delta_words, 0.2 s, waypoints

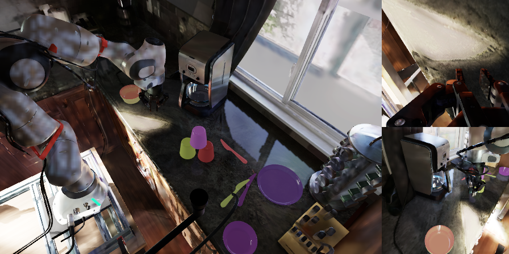R -178 783 796, -13 99 -2, 98 13 12, 27. Camera 915, 0 76 65, 100 0 0

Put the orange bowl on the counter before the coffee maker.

R left 12 down 1 away 48 ccw 2 tipleft 3 close 1
